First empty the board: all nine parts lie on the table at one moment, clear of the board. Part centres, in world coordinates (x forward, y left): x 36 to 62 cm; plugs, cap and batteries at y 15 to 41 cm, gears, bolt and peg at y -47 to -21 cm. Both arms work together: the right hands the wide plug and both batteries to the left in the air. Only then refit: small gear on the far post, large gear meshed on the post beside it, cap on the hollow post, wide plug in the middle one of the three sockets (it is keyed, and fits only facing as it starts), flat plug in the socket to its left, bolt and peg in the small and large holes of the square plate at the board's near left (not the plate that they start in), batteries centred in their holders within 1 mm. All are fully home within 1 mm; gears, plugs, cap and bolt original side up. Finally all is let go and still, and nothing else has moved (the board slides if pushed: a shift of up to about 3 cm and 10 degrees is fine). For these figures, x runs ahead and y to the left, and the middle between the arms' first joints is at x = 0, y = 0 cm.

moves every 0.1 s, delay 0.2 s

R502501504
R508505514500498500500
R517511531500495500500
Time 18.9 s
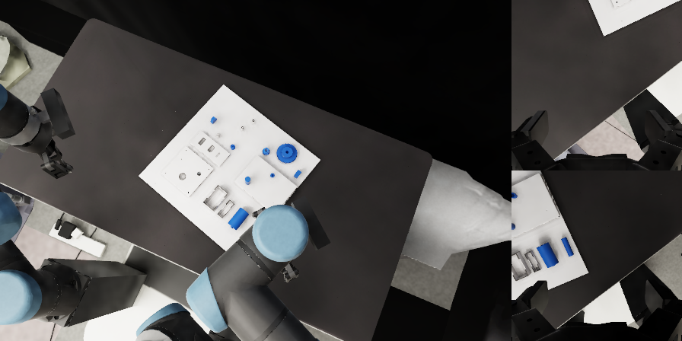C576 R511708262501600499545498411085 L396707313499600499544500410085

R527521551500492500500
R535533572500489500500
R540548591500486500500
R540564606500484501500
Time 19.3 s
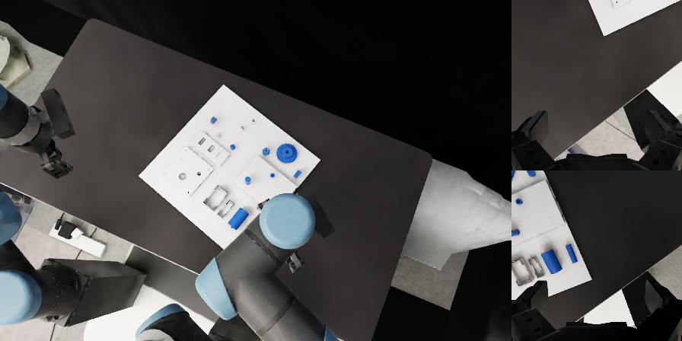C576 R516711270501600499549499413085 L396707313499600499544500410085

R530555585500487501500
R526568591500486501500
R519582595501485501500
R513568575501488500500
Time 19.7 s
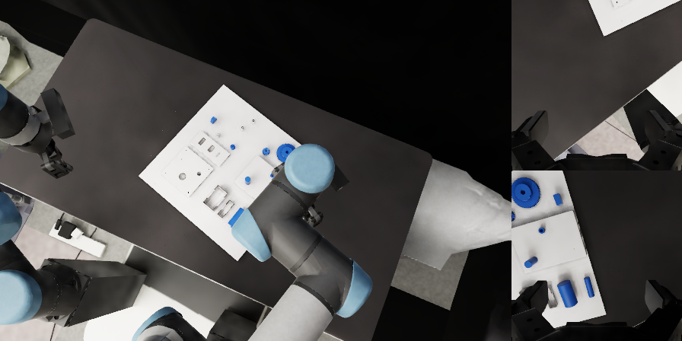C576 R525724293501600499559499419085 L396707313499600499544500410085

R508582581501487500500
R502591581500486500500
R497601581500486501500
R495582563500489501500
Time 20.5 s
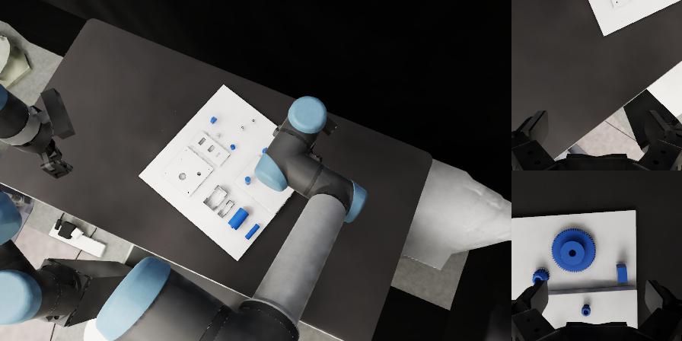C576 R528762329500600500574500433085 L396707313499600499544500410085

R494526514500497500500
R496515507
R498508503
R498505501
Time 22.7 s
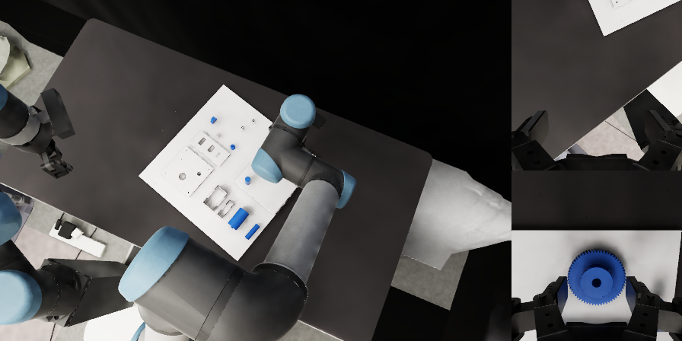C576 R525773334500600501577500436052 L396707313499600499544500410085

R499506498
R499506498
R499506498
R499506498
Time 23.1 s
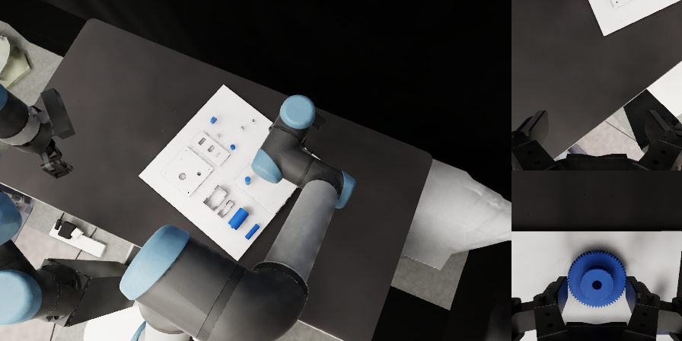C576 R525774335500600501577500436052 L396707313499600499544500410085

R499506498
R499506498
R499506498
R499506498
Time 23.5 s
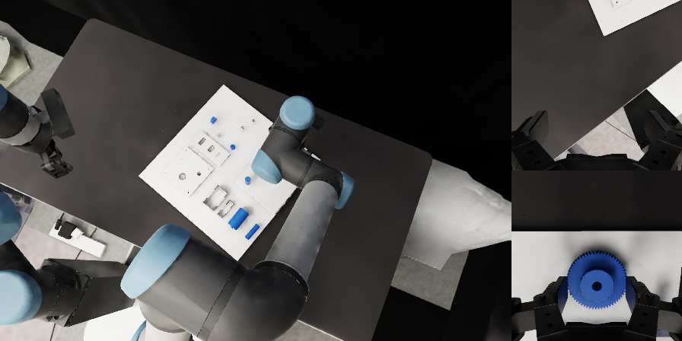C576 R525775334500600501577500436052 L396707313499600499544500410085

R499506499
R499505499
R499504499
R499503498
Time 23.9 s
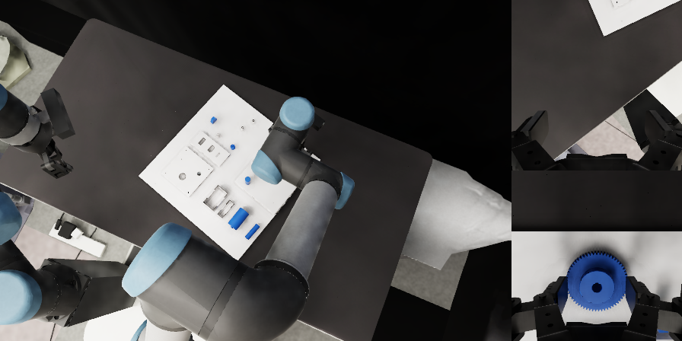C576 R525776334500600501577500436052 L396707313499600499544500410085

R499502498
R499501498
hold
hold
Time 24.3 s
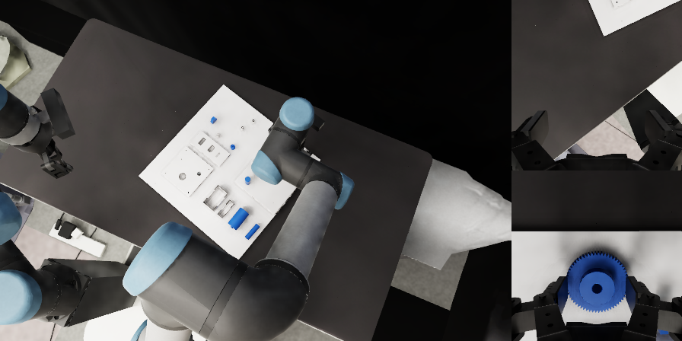C576 R525777334500600500577500436052 L396707313499600499544500410085

hold
hold
hold
R500499501500500500460
R500499501500500500460
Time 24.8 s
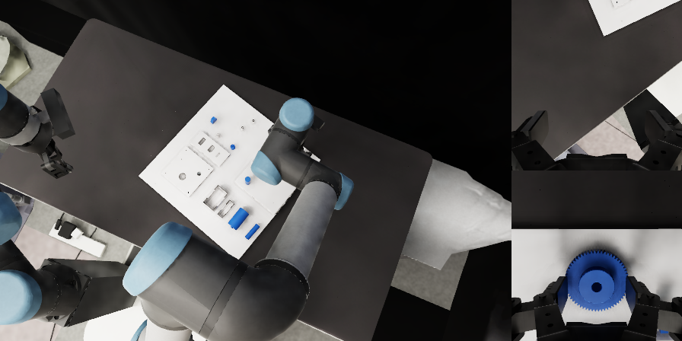C576 R525777334500600500577500436052 L396707313499600499544500410085

R500499501500500500460
hold
R501499501500500500460
R501500501500500500470
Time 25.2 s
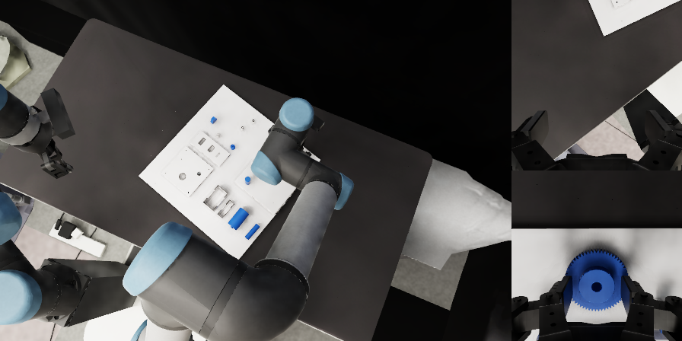C576 R525777334500600500577500436031 L396707313499600499544500410085

R501494501500500500469
R501488500500500500469
R500483500
R500478500
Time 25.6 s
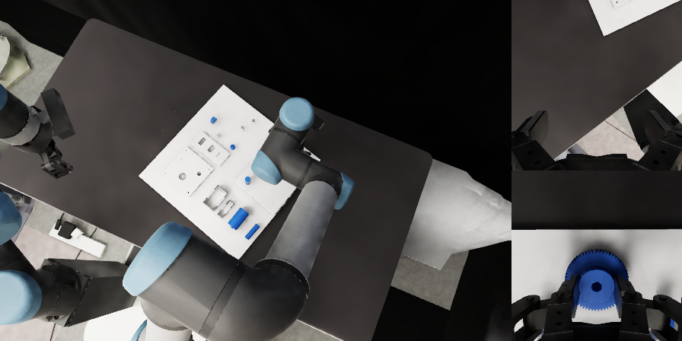C576 R525776334500600500577500436031 L396707313499600499544500410085

R500477500
R500476500
R501475500
R501474500
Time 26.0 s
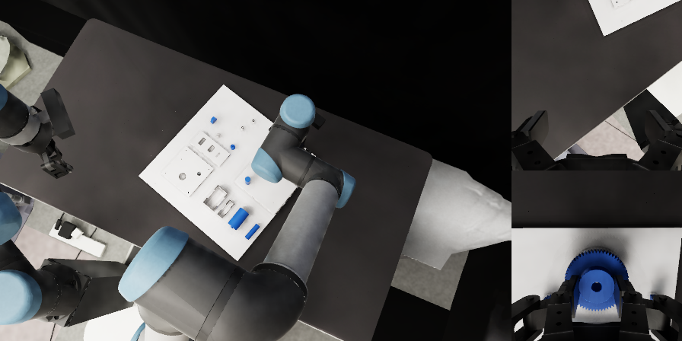C576 R525772334500600500577500436031 L396707313499600499544500410085

R501473500
R501475500
R501481500
R501486500
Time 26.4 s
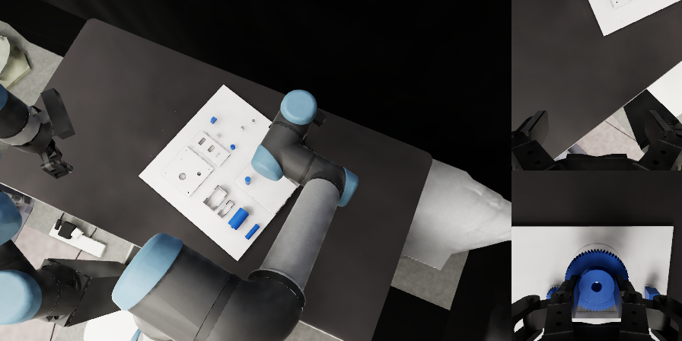C576 R525766334500600500577500436031 L396707313499600499544500410085

R501491500
R500494500
R500496500
R501497500
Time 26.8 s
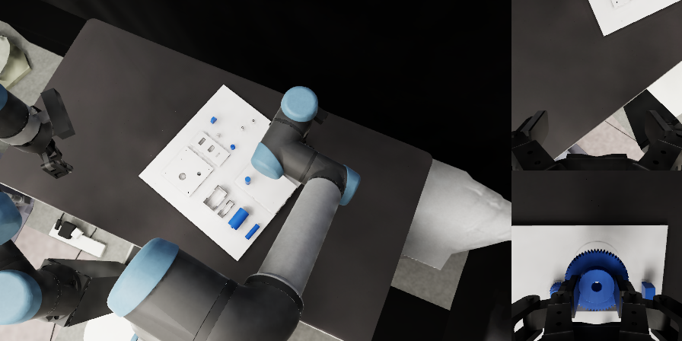C576 R525763334500600500577500436031 L396707313499600499544500410085

R501498500
hold
hold
hold
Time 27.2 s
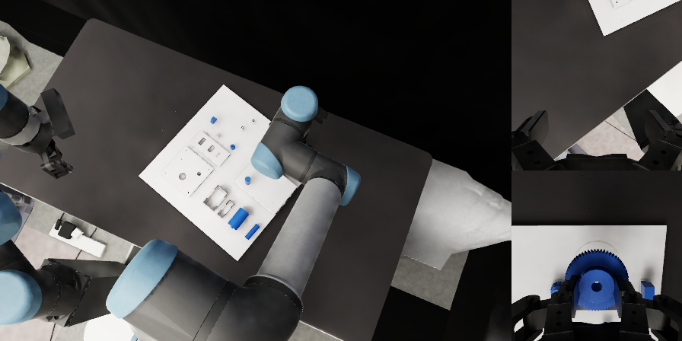C576 R525763334500600500577500436031 L396707313499600499544500410085

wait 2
R511504493
R539511472
R573522442
R602531409
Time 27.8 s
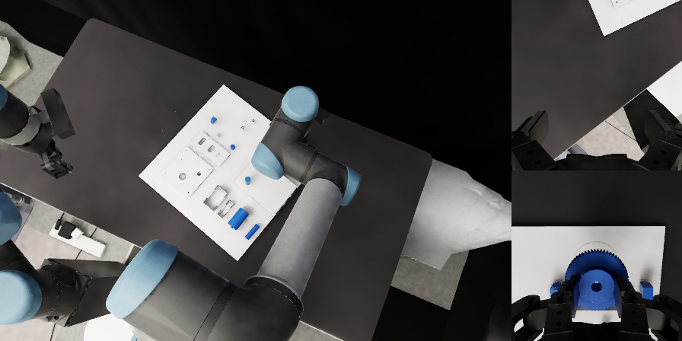C576 R527763333500600500577500436031 L396707313499600499544500410085

R587527419
R590530403
R579528401
R559522421
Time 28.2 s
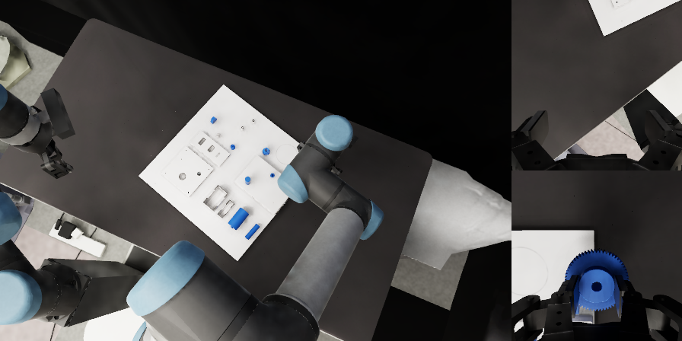C576 R549769315500600500577500436031 L396707313499600499544500410085

R545518433
R527512457
R515508474
R507505486
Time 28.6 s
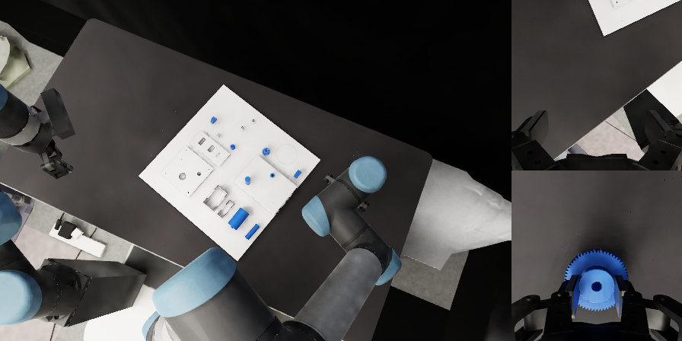C576 R563774296500600500577500436031 L396707313499600499544500410085

R502503493
R500502496
R499501498
hold
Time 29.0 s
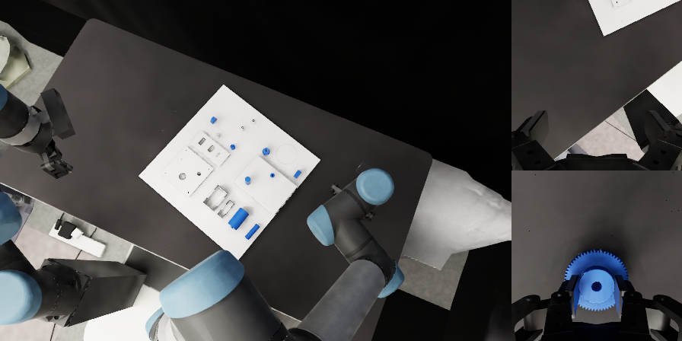C576 R565775293500600500577500436031 L396707313499600499544500410085

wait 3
R500503501
R500508501
R500511501
R499511501
R499509501
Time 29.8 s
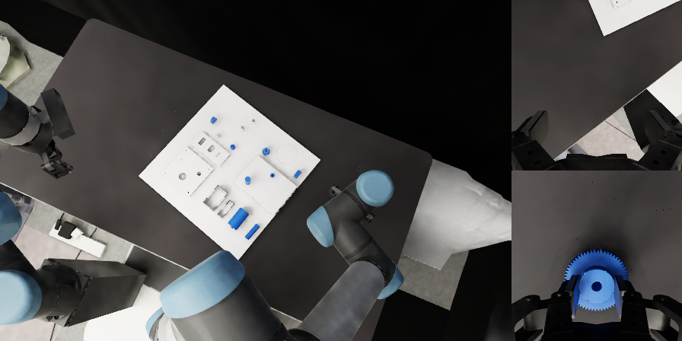C576 R565776293500600500577500436031 L396707313499600499544500410085

R499507500
R499505500
R499504500
R499504500
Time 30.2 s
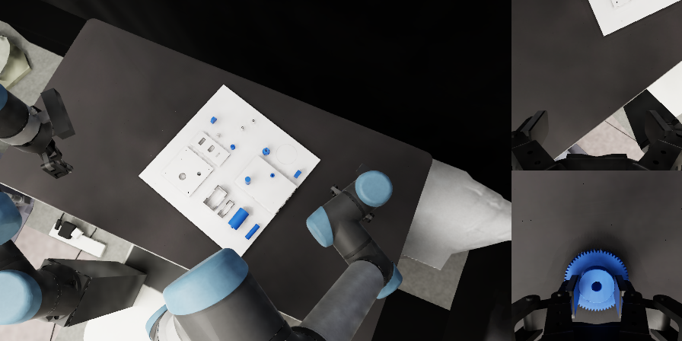C576 R565777293500600500577500436031 L396707313499600499544500410085

R499503500
R499503500
hold
hold
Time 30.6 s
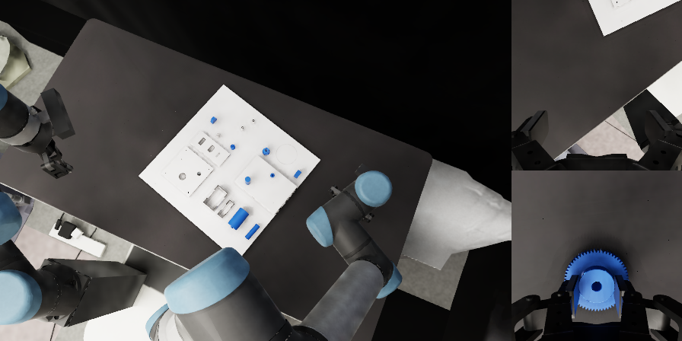C576 R565778293500600500577500436031 L396707313499600499544500410085

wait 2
L505501503
L517504511500498500500
L537510523500495500500
L562519536500492500500
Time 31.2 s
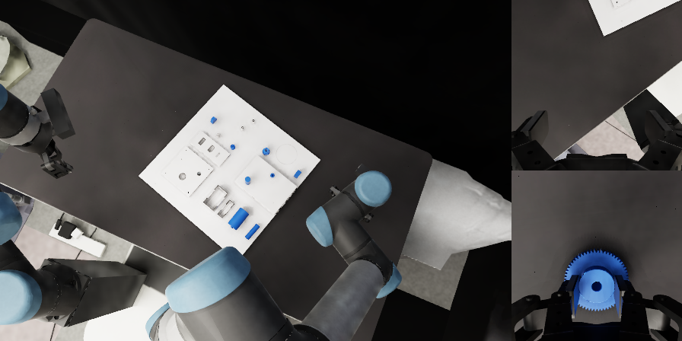C576 R565778293500600500577500436031 L397707313499600499544500410085

L588531547501488500500
L611545555501485499500
L592539544501488499500
L605552544501486499500
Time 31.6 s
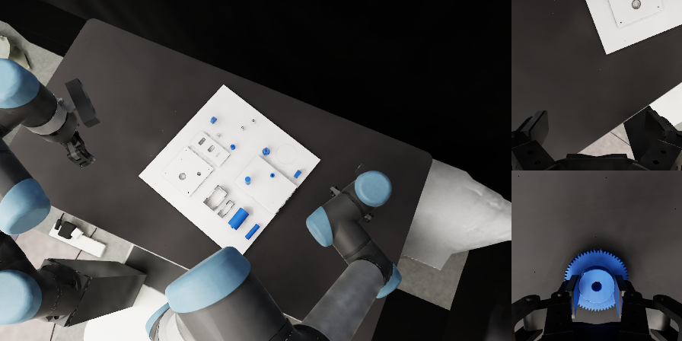C576 R565778293500600500577500436031 L412712322499600499550500414085

L615567542500485499500
L593557532500488499500
L605572530500487499500
L610586525500486499500
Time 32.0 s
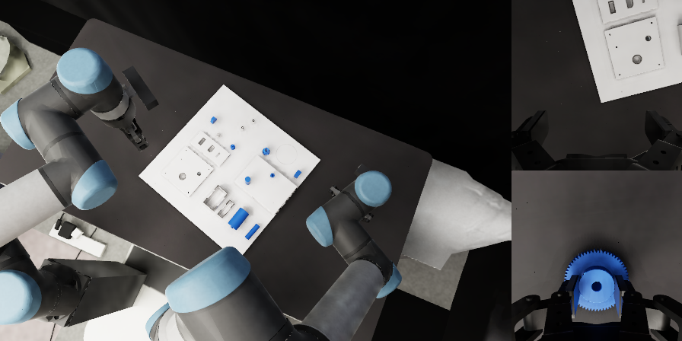C576 R565778293500600500577500436031 L437725333499600500560500420085

L588571518500489500500
L593583514500487500500
L590589509500487500500
L587593505500487499500
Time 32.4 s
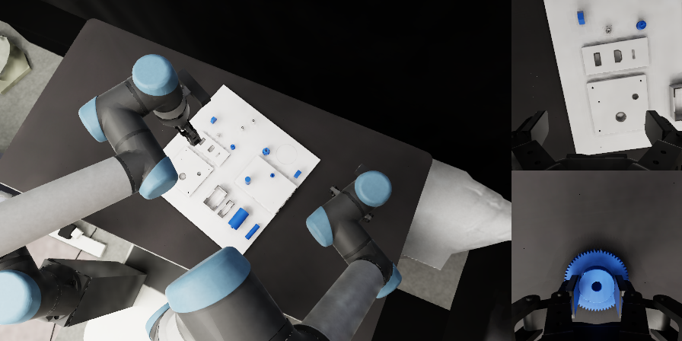C576 R565778293500600500577500436031 L460743338499600499568500427085

L577588501501489499500
L559571499501491499500
L539548498500494500500
L524528498500497500500
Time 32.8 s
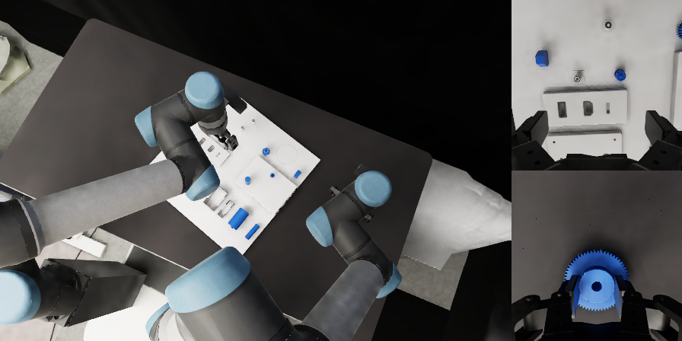C576 R565778293500600500577500436031 L479764340500600500575500434085

L513515499
L507507499
L505503499
L503502499
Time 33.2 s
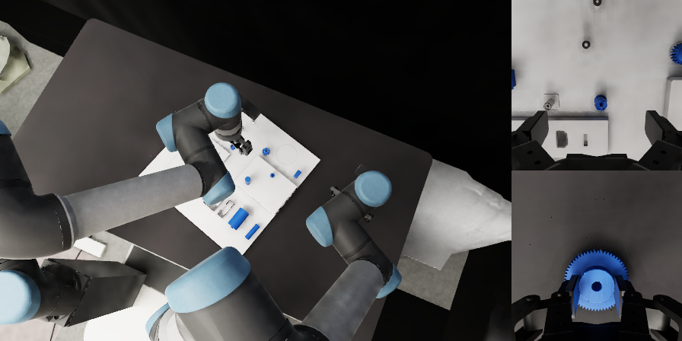C576 R565778293500600500577500436031 L484771339500600500577500436085

L503501500
hold
hold
hold
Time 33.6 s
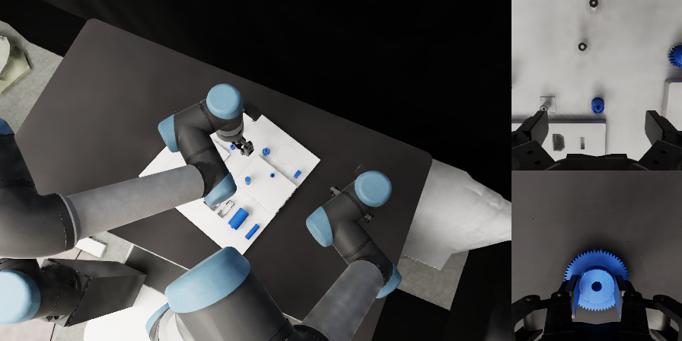C576 R565778293500600500577500436031 L485771339500600500577500436085

hold
hold
R500499500500500500514 L499500499500500500460
R500499500500500500509 L499501499500500500460
R500499500500500500509 L499501499500500500460
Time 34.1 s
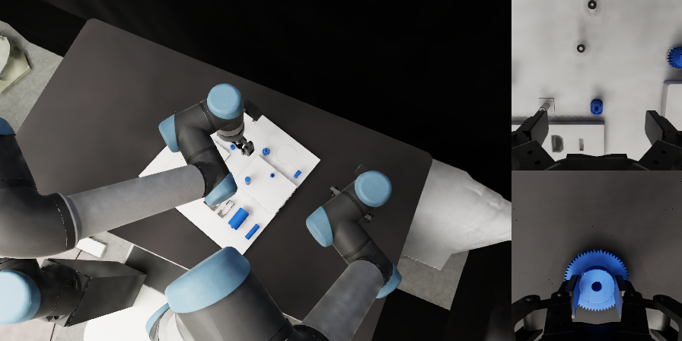C576 R565778293500600500577500436031 L485771339500600500577500436085

R500500500500500500509 L499501499
R500497500500500500509 L499503499500500500460
R500495500 L499505499500500500473
R500493500 L499507499500500500488
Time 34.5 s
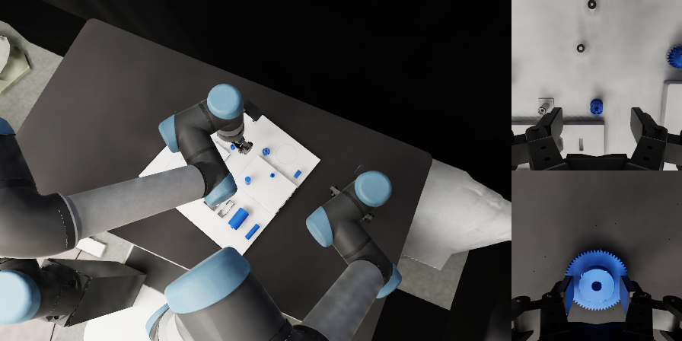C576 R565778293500600500577500436040 L485772339500600500577500436045

R500492501 L499508499500500500488
R501492501 L499509499500500500493
R501492501 L499508499
R501492501 L499508499
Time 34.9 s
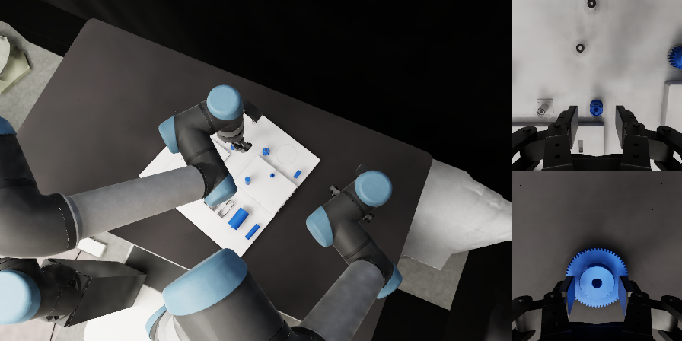C576 R564777292500600500577500436040 L485773339500600500577500436033

R501493501 L499507499
R501493501 L499507500
R501494501 L499506500
R501494501 L499506500
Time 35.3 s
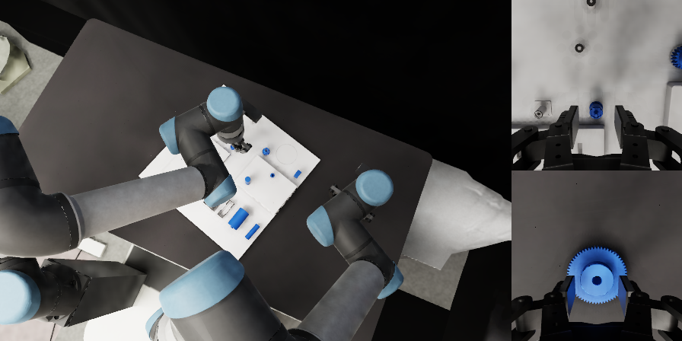C576 R564775293500600500577500436040 L485774339500600500577500436033

R501495501 L499506500
R501495501 L499506500
R501495501 L499505499
R501495501 L499505499
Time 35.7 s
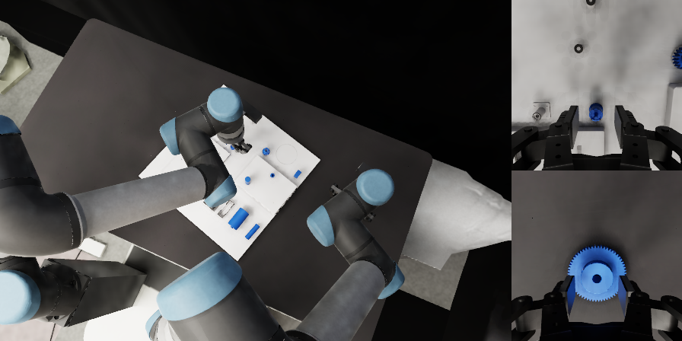C576 R564774293500600500577500436040 L485775339500600500577500436033

R501495501 L499505499
R501495501 L499505500
R501495501 L499505500
R501495501 L499506500
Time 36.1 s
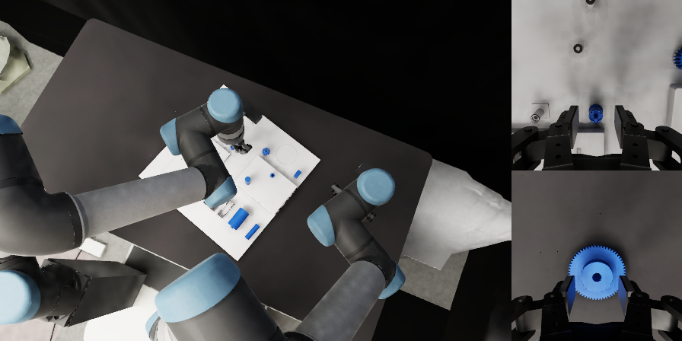C576 R564773293500600500577500436040 L485776339500600500577500436033

R501496501 L499505500
R501497501 L498504500
R501498501 L498503499
L498502499
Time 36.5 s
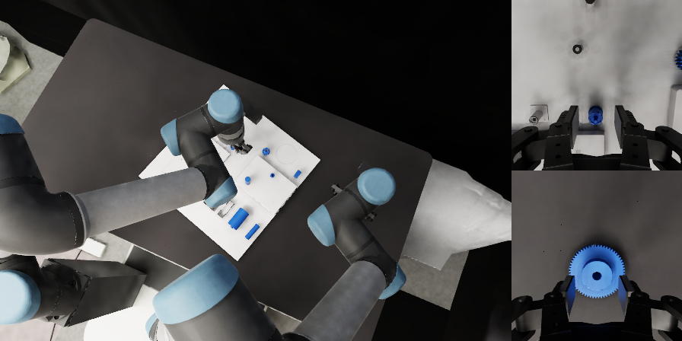C576 R564772293500600500577500436040 L486777339500600500577500436033

L498502500
L499502500
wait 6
L500499500500500500467
L500499500500500500467
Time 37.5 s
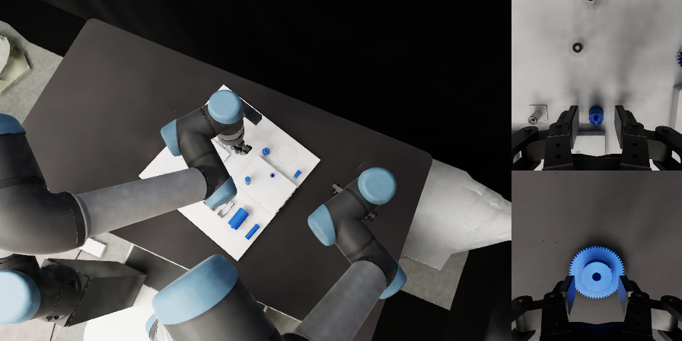C576 R565772293500600500577500436040 L485778339500600500577500436033

L500499500500500500467
hold
L500499500500500500476
L500499500500500500488
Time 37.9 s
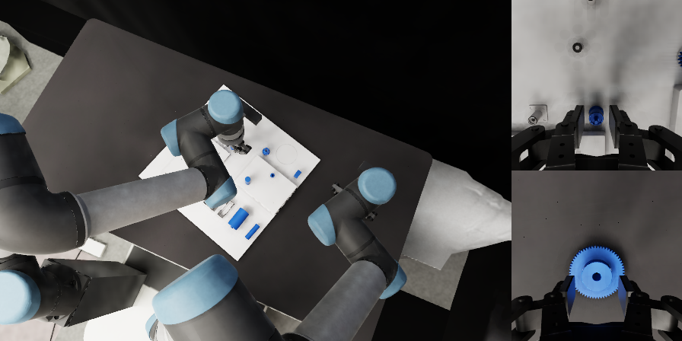C576 R565772293500600500577500436040 L485778339500600500577500436012

L500493500500500500488
L500487500500500500488
L500481500
L501477501
L501476501
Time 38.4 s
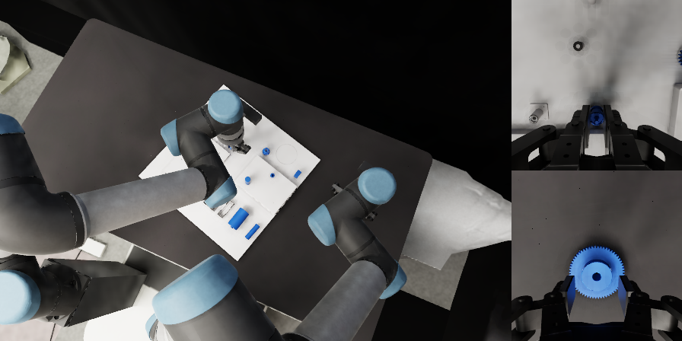C576 R565772293500600500577500436040 L485776339500600500577500436012

L501481501
L501486501
L501491501
L501494501
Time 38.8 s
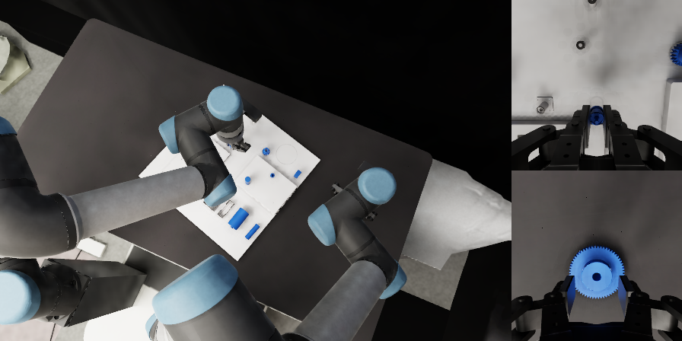C576 R565772293500600500577500436040 L485772339499600499577500436012

L501496501
L501498501
hold
hold
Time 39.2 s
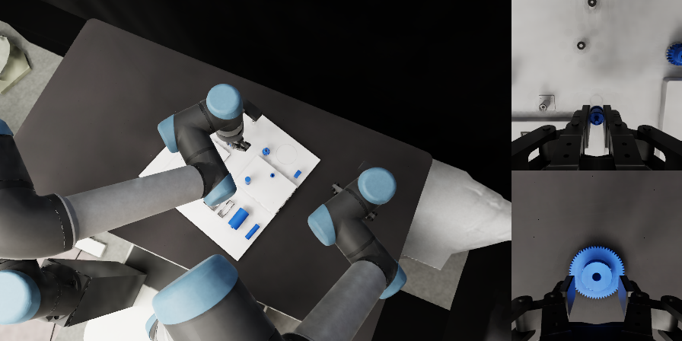C576 R565772293500600500577500436040 L485770339500600500577500436012

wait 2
L490502504
L461504514
L420506524
L375508531
L389507525
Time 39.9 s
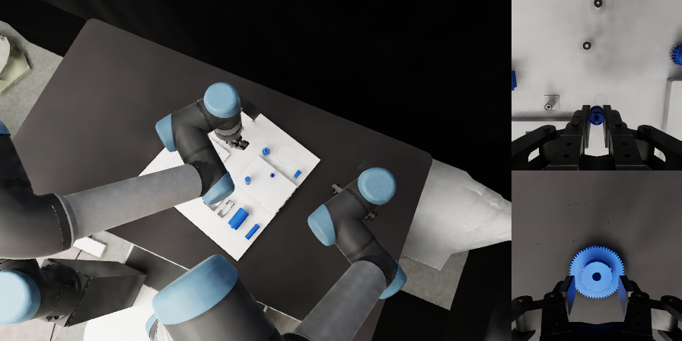C576 R565772293500600500577500436040 L480771341500600500577500436012

L363510521
L396508512
L376510505
L366511495
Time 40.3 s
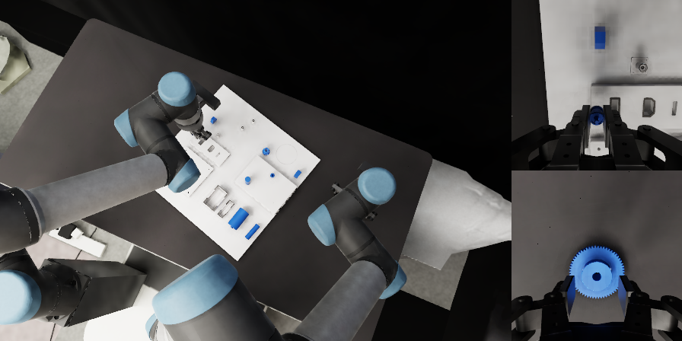C576 R565772293500600500577500436040 L451772348500600500577500436012

L391510493
L393510487
L416509486
L441506488
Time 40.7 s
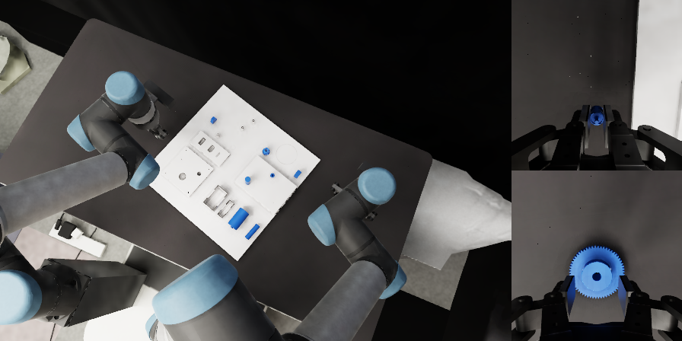C576 R565772293500600500577500436040 L423775348500600500577500436012

L462504491
L479503494
L490502496
L495501497
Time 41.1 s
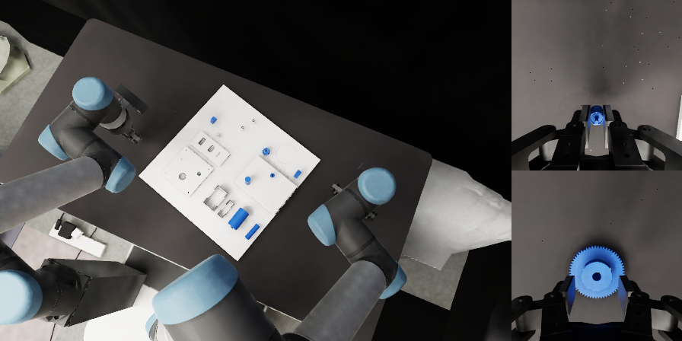C576 R565772293500600500577500436040 L409776345500600500577500436012

L497501498
L499501498
hold
hold
